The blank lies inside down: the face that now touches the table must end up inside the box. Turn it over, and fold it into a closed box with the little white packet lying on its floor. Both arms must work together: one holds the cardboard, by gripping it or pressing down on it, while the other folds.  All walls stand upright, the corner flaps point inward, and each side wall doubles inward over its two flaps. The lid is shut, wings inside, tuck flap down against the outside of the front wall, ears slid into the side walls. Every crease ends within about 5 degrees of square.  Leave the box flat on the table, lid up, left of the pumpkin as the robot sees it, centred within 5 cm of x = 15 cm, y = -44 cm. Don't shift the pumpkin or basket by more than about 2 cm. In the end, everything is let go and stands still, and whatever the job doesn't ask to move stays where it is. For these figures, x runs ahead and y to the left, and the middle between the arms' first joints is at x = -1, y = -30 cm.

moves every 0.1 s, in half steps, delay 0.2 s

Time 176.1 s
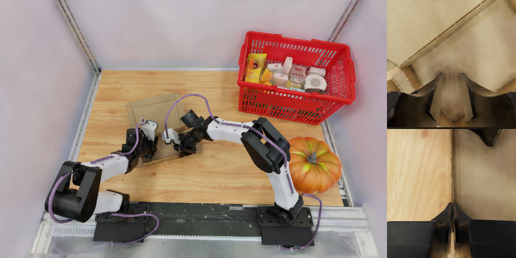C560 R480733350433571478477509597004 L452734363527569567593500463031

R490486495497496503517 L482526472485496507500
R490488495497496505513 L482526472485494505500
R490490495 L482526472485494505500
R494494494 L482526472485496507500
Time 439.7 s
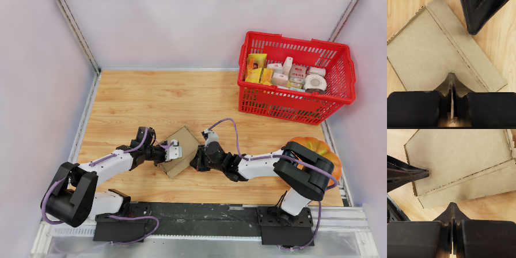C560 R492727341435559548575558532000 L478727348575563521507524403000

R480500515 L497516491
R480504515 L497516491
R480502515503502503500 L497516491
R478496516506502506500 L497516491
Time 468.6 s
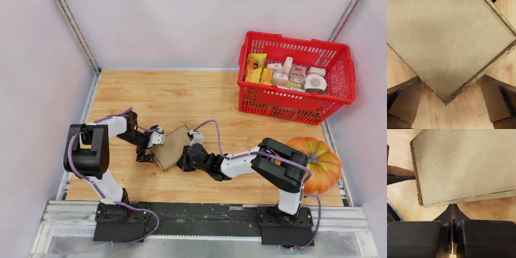C560 R479731343435558549575558532000 L457734357567574494490502401091

R499504503 L514502480495502497500
R499504503 L514502480493502498500
R499504503 L514502480493502498500
R499504503 L514502480493502498500
R499504503 L514502480494502496500
R499504503 L514502480495502497500
L514502480495502497500
R499504503 L516504480495502497500
R497504503 L516506480495502497500
R497506503 L520506477494502496500
R497508503 L520508472494504496500
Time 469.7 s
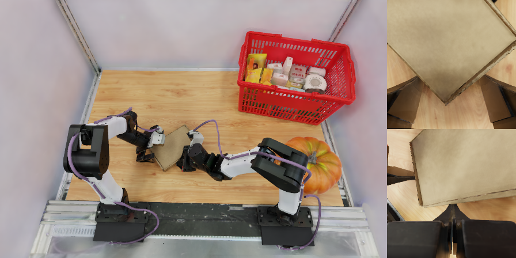C560 R479731343435558549575558532000 L457734357567574495491502400091

R499506503 L520506472494504496500
R497502503 L518504473492504496500
R497500505 L519504475492504496500
R497500505 L518504473492504496500
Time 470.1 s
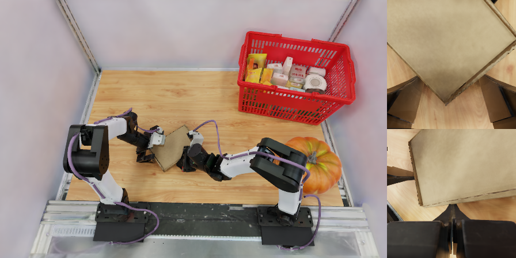C560 R479732343435559548576557532000 L457734357567574496491503400091

R497500503 L518504473492504496500
R497500505 L518504473492504496500
R497500503 L519504475492504496500
R497500505 L519504475492504496500
R497500505 L518504473492504496500
R497500503 L519504475492504496500
R497500503 L518504473492504496500
R497500505 L519504475492504496500
R497500505 L518504473492504496500
R497500503 L513504477491504497500
R497500503 L508502480491506497500
R497498505 L503502491492504496500
R496498506 L499502498492504496500
R503500497 L499504498492502496500
R513502487 L501504496492502496500
R536502475497498497500 L503502495494502496500
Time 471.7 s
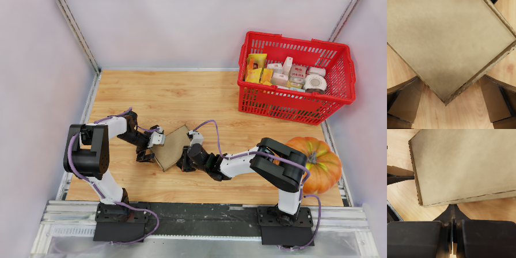C560 R478731343435558549575558532000 L457734357567574494490501401091

R554500465496496493500 L504502494494502496500
R561500461495494491500 L504502494
R563498468495496491500 L504502507
R563510474494496489500 L502502518508500497500
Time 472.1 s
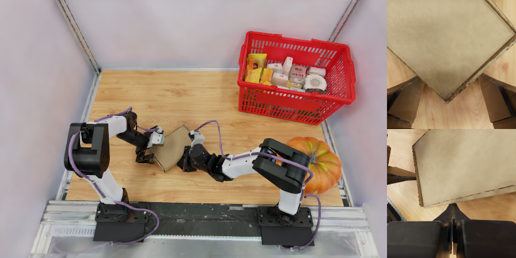C560 R480728342433556550574559533000 L457734354568573490489496401091

R566524476491498486500 L499504522509500501500
R564534472490496484500 L497504522509500503500
R562542466487494481500 L495504523509500503500
R562550460486492477500 L492504522510500505500
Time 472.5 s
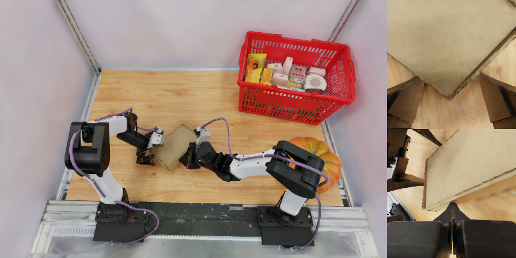C560 R483721345432550554571562533000 L458734353570571488489494401091

R563558455483492476500 L492504522510500505500
R564562451483490474500 L492504522510500505500
R563568449483490474500 L492504520508500506500
R557570449482488472500 L492502515506500506500
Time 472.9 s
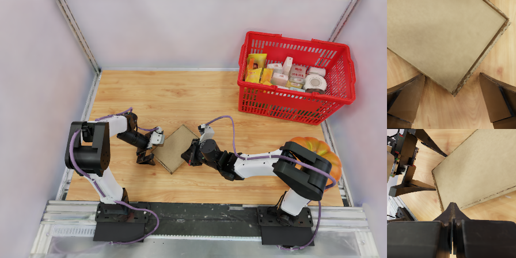C560 R485717346432546556570564532000 L458734354570570489489496401091

R552574449480488473500 L492502509504500505500
R548574448480488473500 L495500504
R548574448480488473500
R547574446480488473500
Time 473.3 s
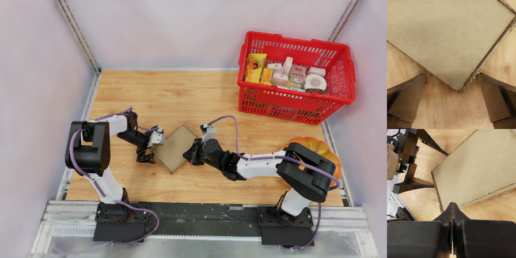C560 R487717347432546557570564532000 L457734356569572491489498401091

R547574446480488473500
R544570449481488475500
R535560459482490477500
R524544471485492482500
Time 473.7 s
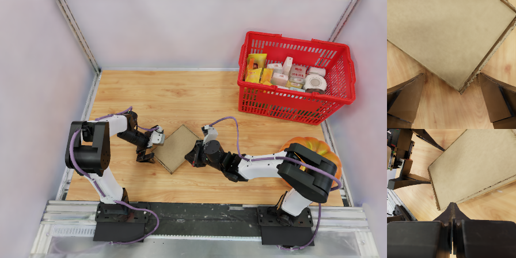C560 R490720344433550554572562532000 L457734356568572491489499401091

R516530480491496486500
R511520488495498491500
R509512495496500495500
R504506501
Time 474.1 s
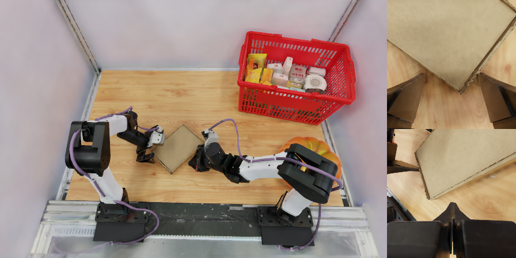C560 R492725341434557549575559532000 L457734356568572491489499401091

hold
hold
hold
R499498503
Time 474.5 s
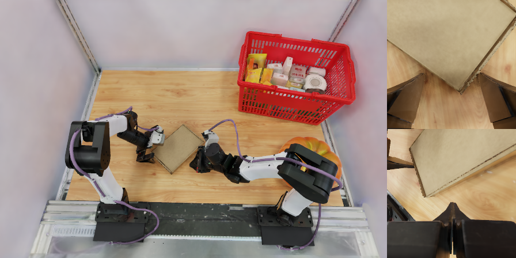C560 R493726340435559548576558531000 L457734356568572491489499401091

R499498503
hold
hold
R499498503
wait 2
R503470528509504495500 L498500494500514506500
R510442556516508490500 L499500490499528511500
R513402582524512490500 L506498504502534512500
R511366600530514494500 L517502518503534509500
R518356597530514494500 L519508506500524506500
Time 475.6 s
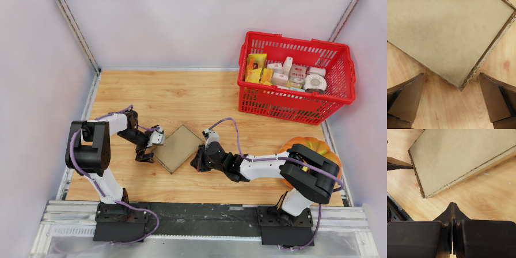C560 R494721345437558552577555532000 L457733357564575487481499402091

R529362587529514492500 L521508493497516503500
R545370576526516489500 L523508486496512501500
R553368569525516487500 L528506489496510499500
R563362561525518487500 L540506495497514499500
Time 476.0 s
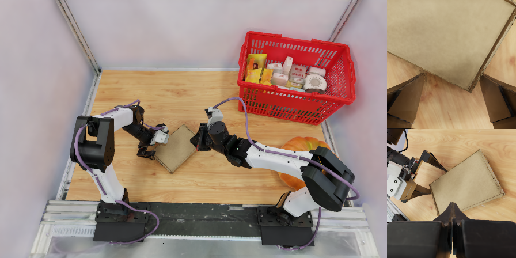C560 R495698359440547565578552534000 L460733358560577481471499404091

R570354557525518487500 L551506500497516499500
R580356545525518487500 L567506498496520499500
R589358538525518485500 L578508495494522500500
R597362524523520486500 L587508488494524500500
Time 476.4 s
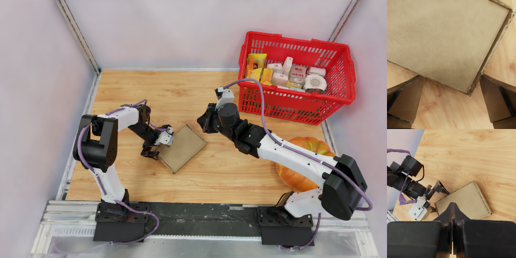C560 R503675368446538576581547534000 L466733358558578477462500407091

R601362517522520484500 L592508484492526501500
R609364503522522484500 L594508479492526501500
R613368496522522484500 L595506476492524501500
R621374482520522483500 L597508469492524501500
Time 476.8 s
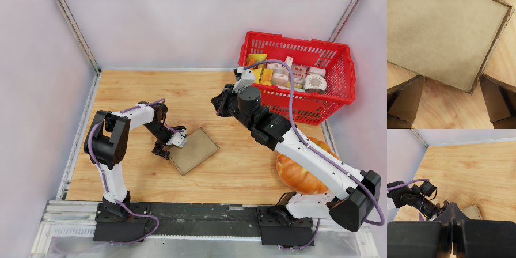C560 R517653372455528585586540532000 L480732357553578467448500415091

R622378474520522483500 L597508463492522501500
R624386460517524482500 L598508459492522501500
R624392450517524482500 L597508455492520501500
R623390439519524487500 L595508451492518501500
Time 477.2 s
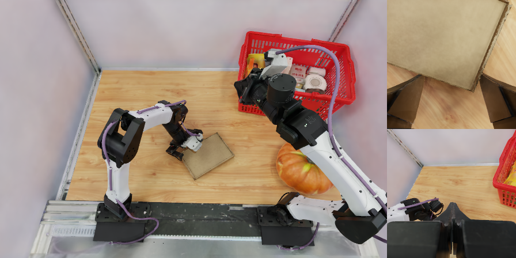C560 R534631369465517592590534528000 L495732353548578460435500424091

R621384434523524492500 L595508449494518500500
R583422453515518495500 L589508445494514500500
R546462474506510494500 L583508445494514500500
R514502497497504491500 L569510449494510500500
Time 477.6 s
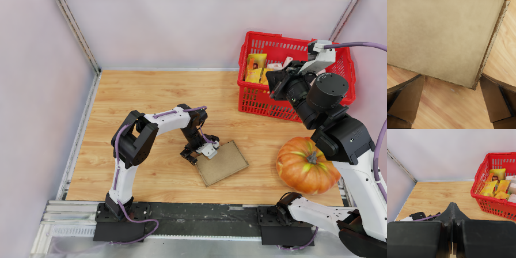C560 R552611359476503597593530522000 L510732346542578454426500433091

R501518510492502490500 L562510458494506500500
R500518513491502492500 L546512468494504500500
R501512510494502494500 L536510475494502500500
R502506506 L524512483
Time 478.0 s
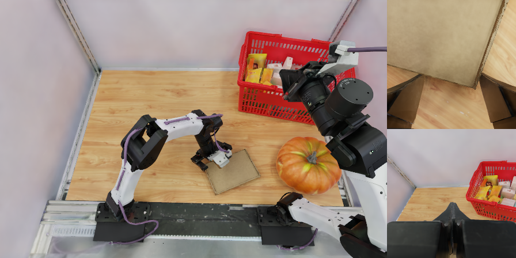C560 R554610357477502597593529521000 L519732339538578451422499438091

L516512490
R501492497 L510512492496498499500
R501492497 L511512494
R501492497 L511512494
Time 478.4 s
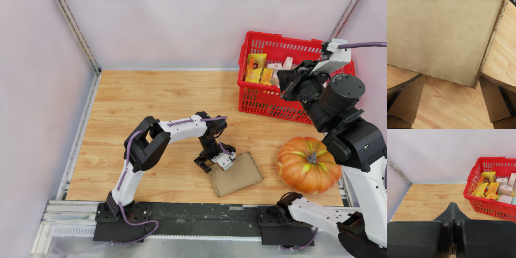C560 R554612359478507597594526519000 L521732338538578451421499439091

R499494498 L511512494
L511510494
L511506496
L510500499
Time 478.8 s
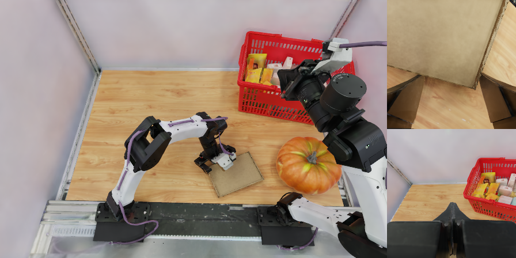C560 R554612359478506597594527520000 L520733337537578450422497438091

L508498499
L506496500
L506496500
L504498499
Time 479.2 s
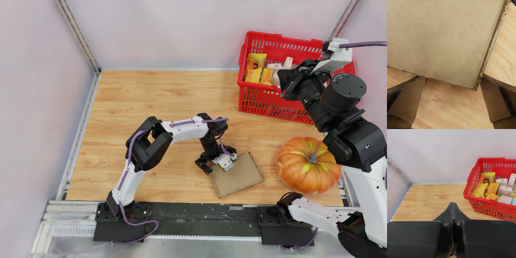C560 R554612359478506597594526519000 L521733337537578450422498438091

hold
hold
hold
hold
